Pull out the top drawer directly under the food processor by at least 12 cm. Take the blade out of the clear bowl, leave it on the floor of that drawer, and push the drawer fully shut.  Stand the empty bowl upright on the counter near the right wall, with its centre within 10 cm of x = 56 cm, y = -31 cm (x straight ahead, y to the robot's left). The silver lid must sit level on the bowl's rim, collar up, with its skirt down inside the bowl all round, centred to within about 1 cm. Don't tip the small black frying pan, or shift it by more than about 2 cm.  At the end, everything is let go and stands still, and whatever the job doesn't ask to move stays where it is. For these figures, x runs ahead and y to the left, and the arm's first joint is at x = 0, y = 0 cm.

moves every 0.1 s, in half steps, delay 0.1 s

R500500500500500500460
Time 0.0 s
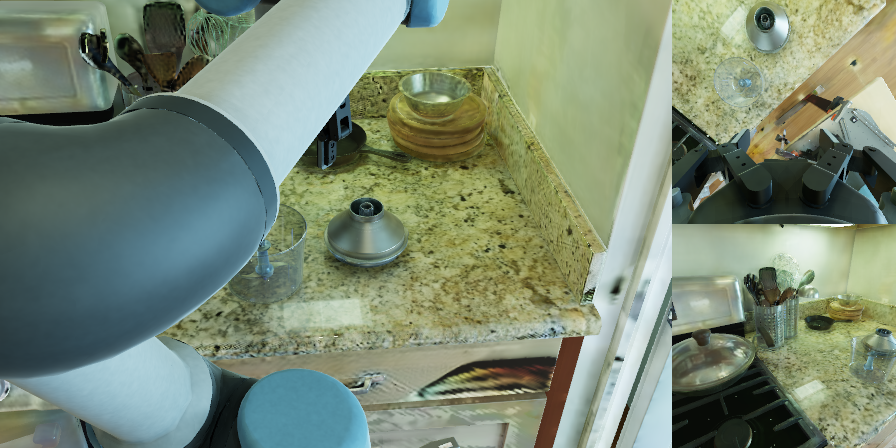C538 R486616434499600498579500439085

R500502500500500500460
R500502500500500500460
hold
R500502500500500500460
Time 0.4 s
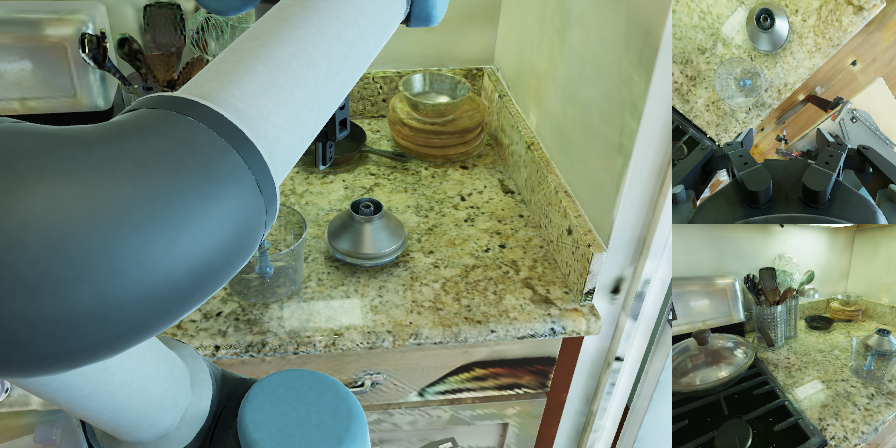C538 R486616434499600498579500439070

R500502500500500500465
R499502499500500500479
R499502499500500500483
R499502499500500500486
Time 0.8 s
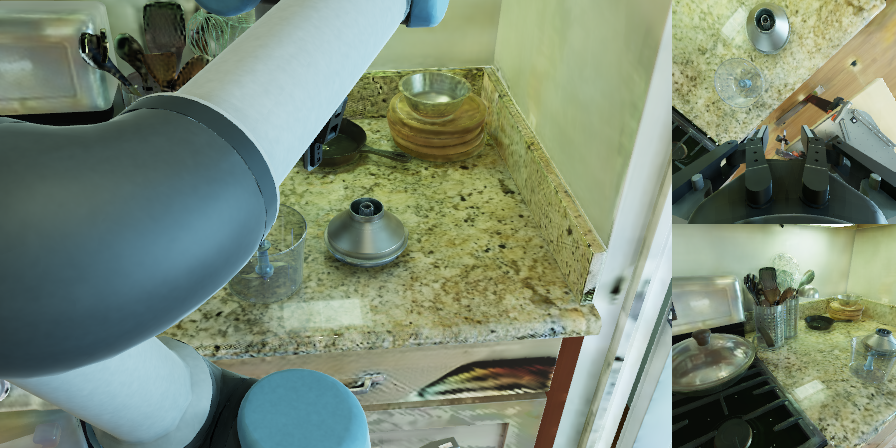C538 R486616434499600498579500439037

R499502499500500500495
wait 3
R506508503499502501500
R521534507496506507500
R544570513493510516500
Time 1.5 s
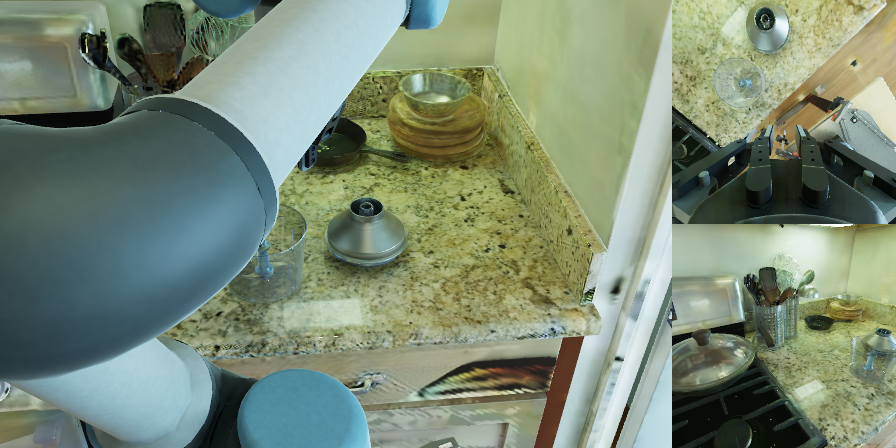C538 R486616434499600498579500439028

R571616517490518524500
R596658514487526535500
R616696505489534545500
R627722488493542552500
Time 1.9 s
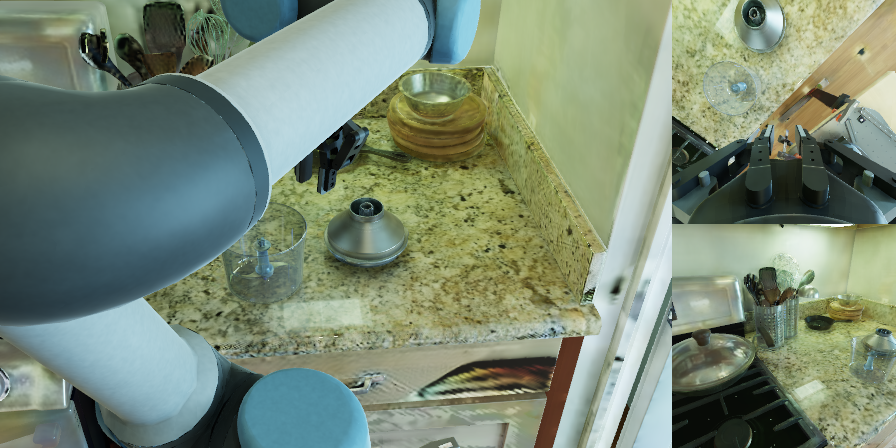C538 R493628436490599495575504434028

R599678486496534544500
R596684469502540547500
R588686455509544551500
R580694442516552555500
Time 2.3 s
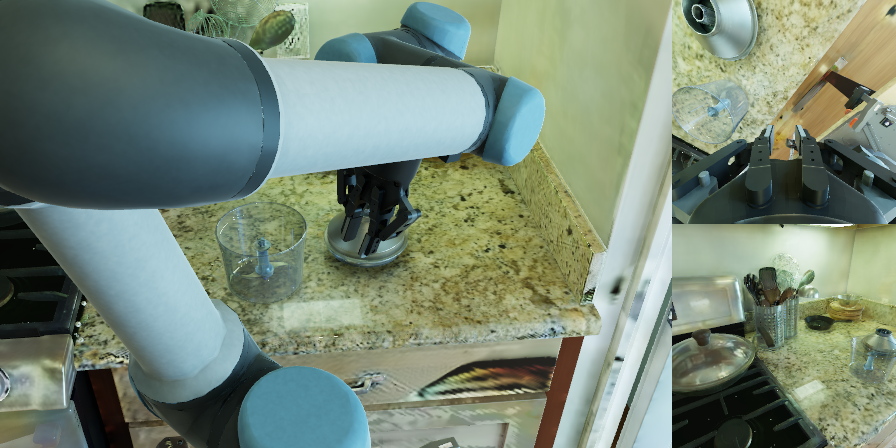C538 R507652434470595496561516423028

R568692435523558557500
R552676433528560554500
R534650441531560548500
R520620452531556540500
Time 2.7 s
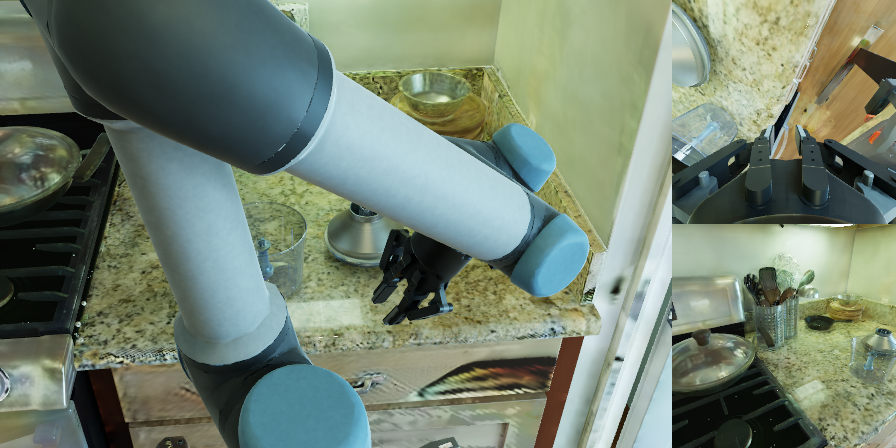C538 R516675427450586512537533413028

R508590463528548531500
R504560476521536521500
R501536484516524513500
R501520493510514507500
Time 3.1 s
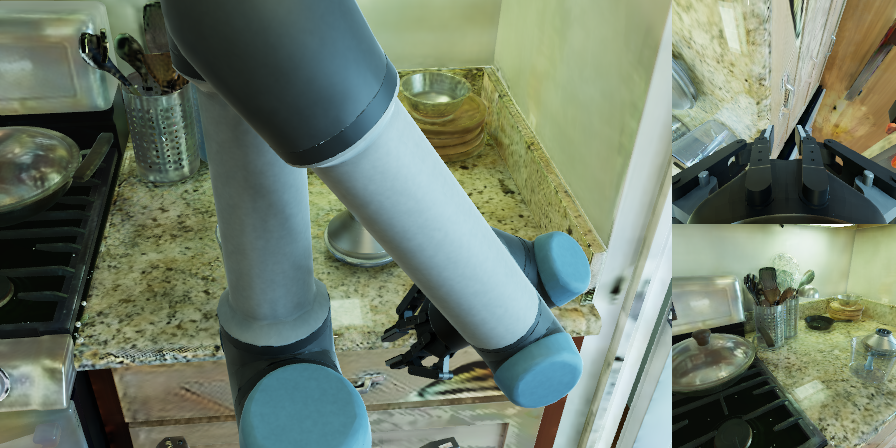C538 R517687422443576532514547413028

R501510496504506504500
R501506499
hold
hold
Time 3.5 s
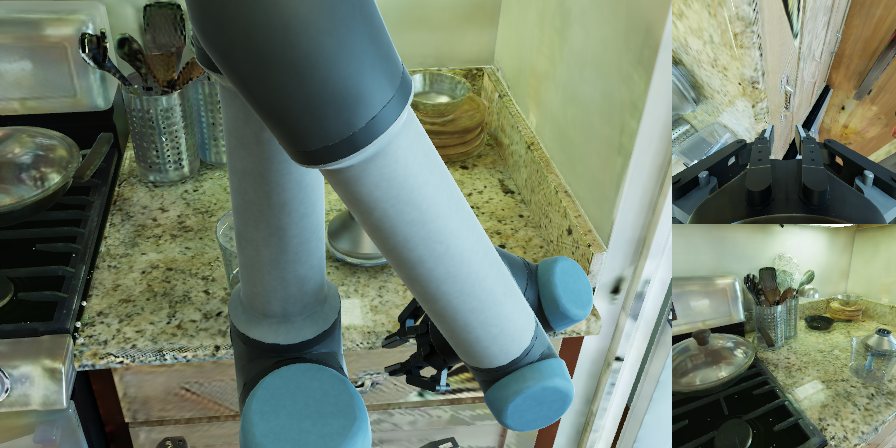C538 R517689422443574536509550414028

hold
hold
hold
hold
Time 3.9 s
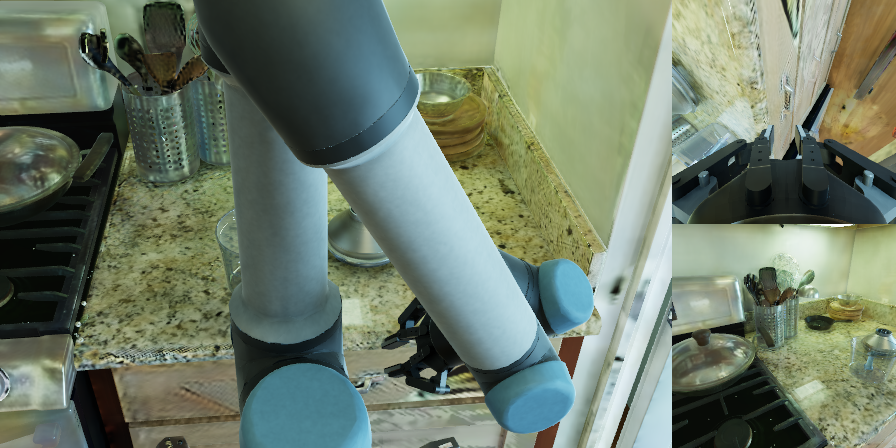C538 R517689422443573536509550414028

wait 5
R499504501501500501500
R496520507507496504500
R490542513513492510500
R480568520521488515500
R469590526527486521500
R458608528533484524500
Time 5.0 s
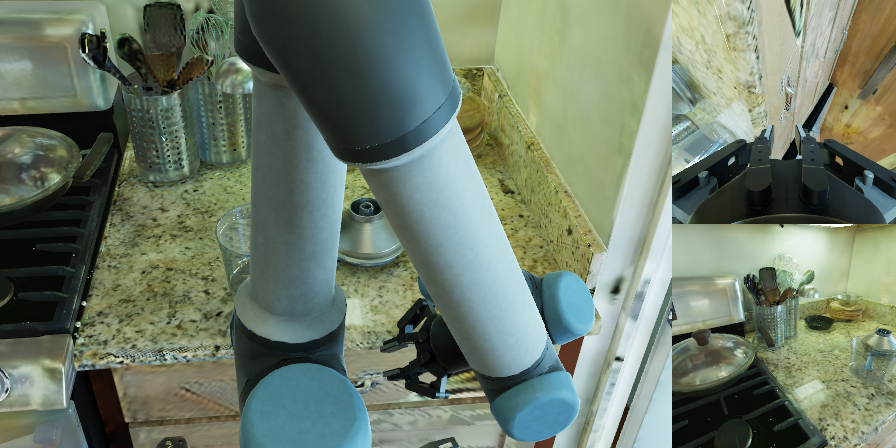C538 R516693423439570538510554416028

R444614528534484525500
R435612526533486524500
R435600520530488521500
R445578516523492517500
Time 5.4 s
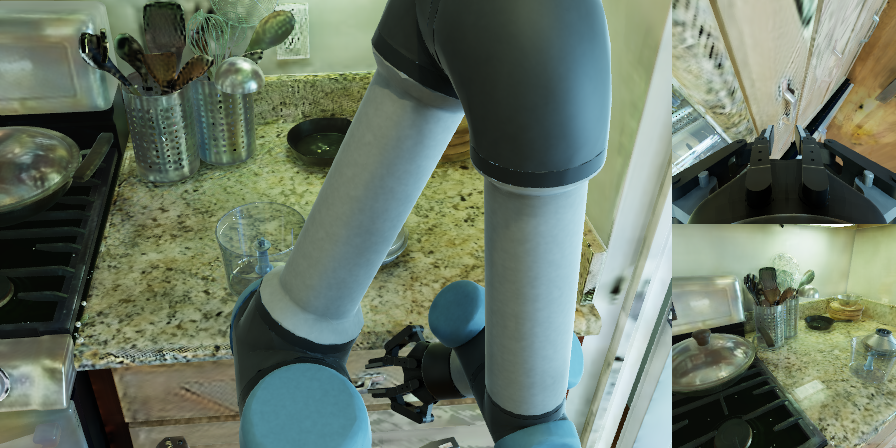C538 R511706426430558542509565425028

R460552509517496511500
R475530506510498507500
R486516503506498503500
R493508501
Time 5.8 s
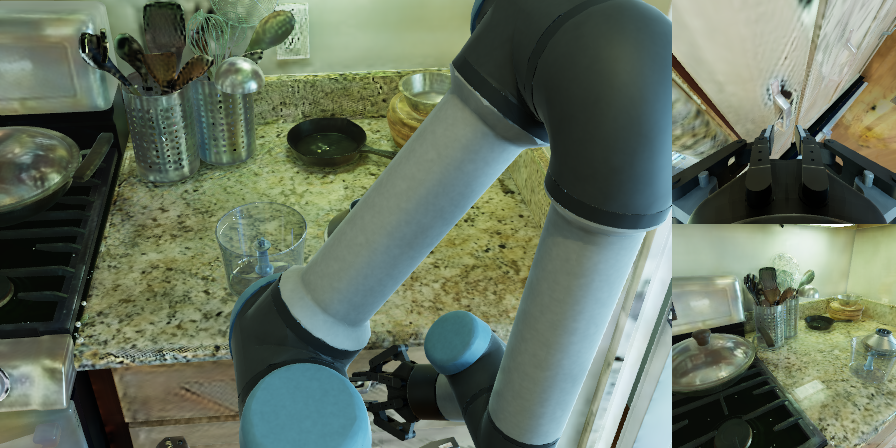C538 R506713428426551544507571430028

R496504501
hold
hold
hold
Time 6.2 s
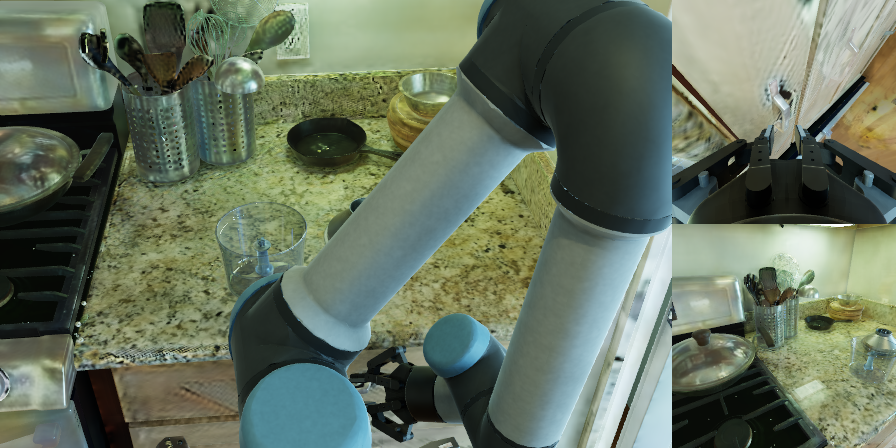C538 R505714428426550544507572431028

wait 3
R499510504501500501500
R499522510504500501500
R499524510
R493528513
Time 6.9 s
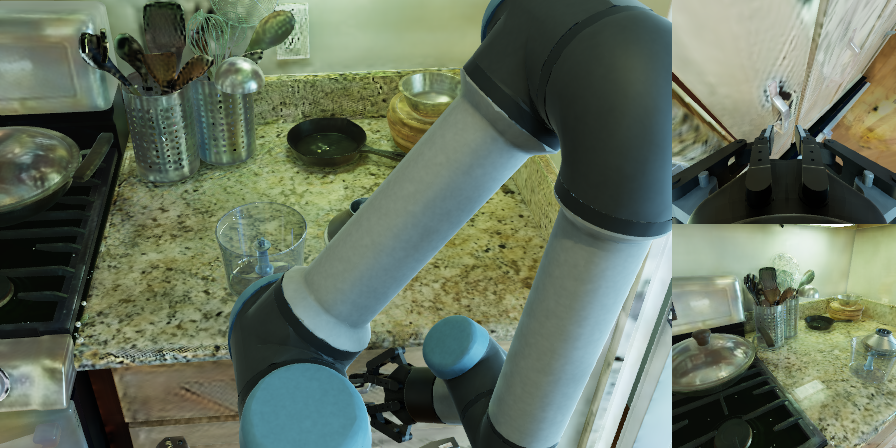C538 R505715428425549545507572431028

R487530516
R489522500494502497500
R491514486486504494500
R497506472479506490500
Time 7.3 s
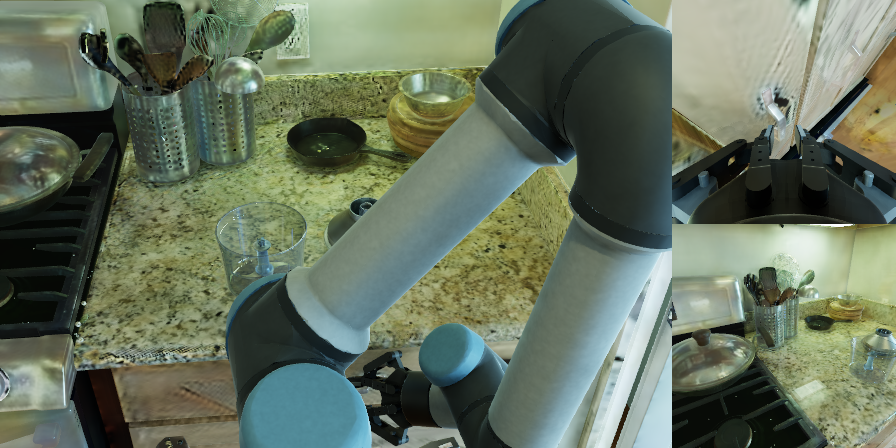C538 R504718429426549545507573432028

R498500465476506490500
R501496462475506489500
R503496460475506489500
R503496460476506490500
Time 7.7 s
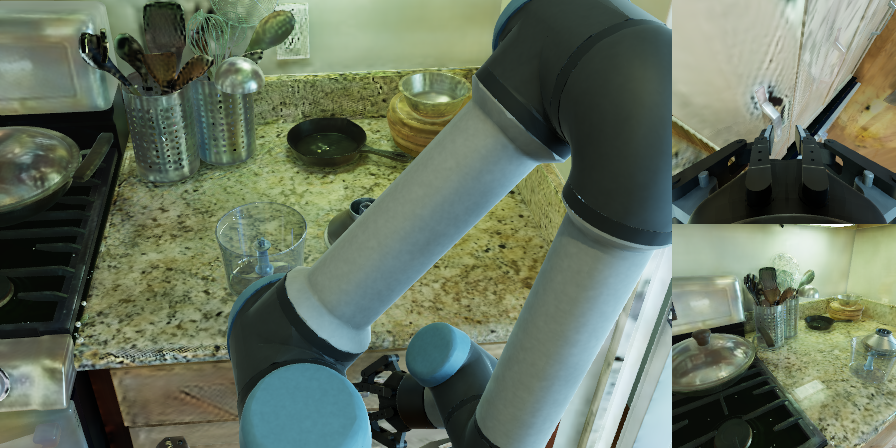C538 R503719426429556542508566426028

R503496463477504492500
R503496466479504493500
R501498470482504493500
R501498476483504494500
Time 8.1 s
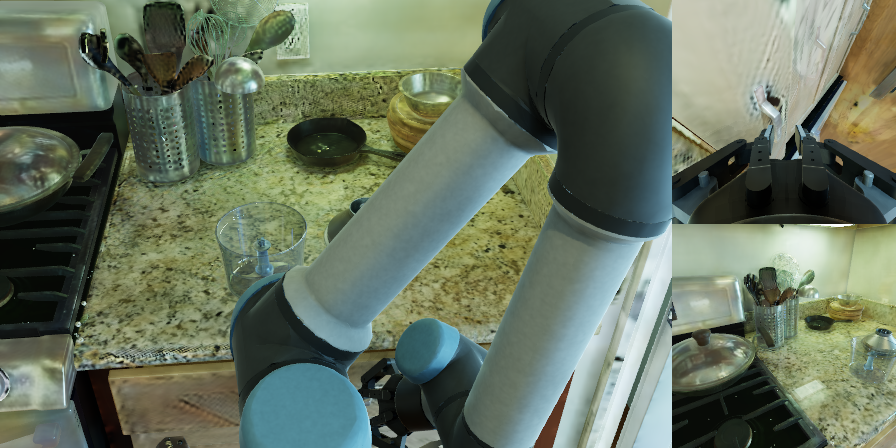C538 R504718422432562538509559420028

R500498477486504494500
R501498479486502494500
R501498479487502496500
R501498482489502494500
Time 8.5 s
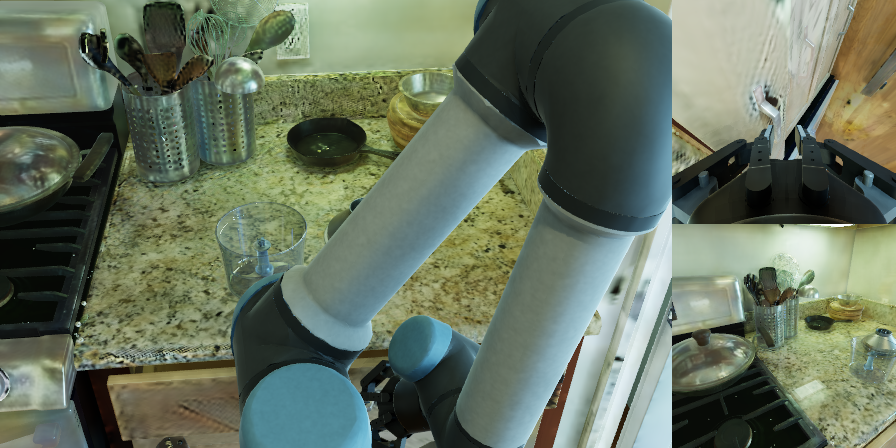C538 R504718420434566535509554416028

R501498482490502496500
R501498484490502496500
R501498484492502497500
R501498484492502497500
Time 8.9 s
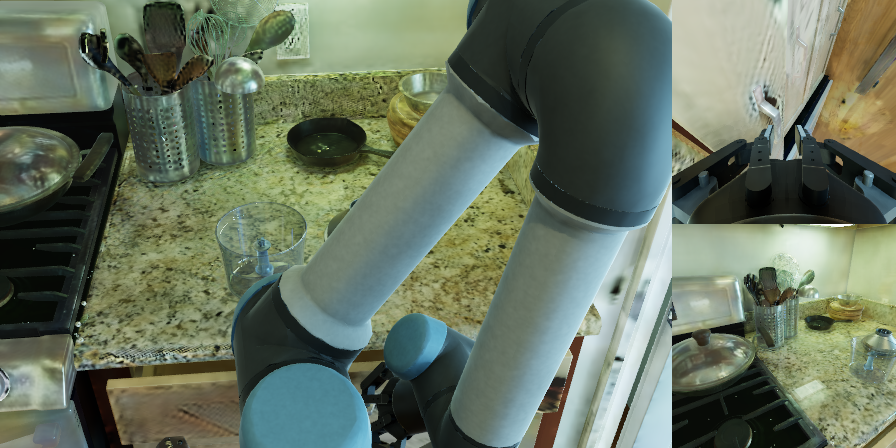C538 R504718418435568533509550414028

R501498487492502497500
R501498487492502497500
R500498489492502497500
R500498489494502497500
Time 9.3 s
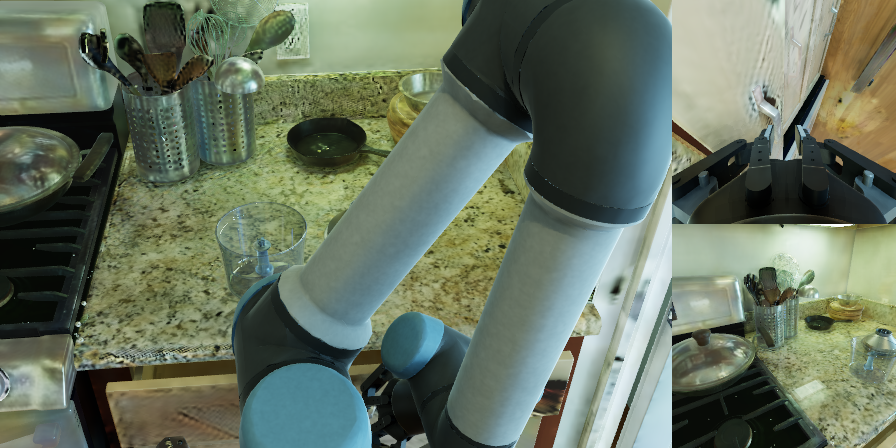C538 R504718417436570532509547412028

R501498490494500497500
R501498490494500497500
R501498490494500497500
R501498487494502497500
